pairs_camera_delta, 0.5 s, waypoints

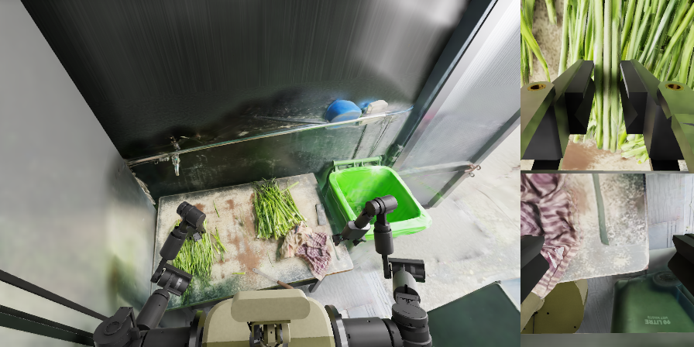R 414 345 1176, -3 63 77, 100 0 4, 78. L -320 328 1228, -5 56 83, -86 40 -32, 18. Camera 1245, 1 -64 -77

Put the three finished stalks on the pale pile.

R: position x=+0 y=+0 z=+0 | L: position x=-38 y=+16 z=-4 rotation rx=-1.0 ry=-2.6 rz=-2.2 grip=+1
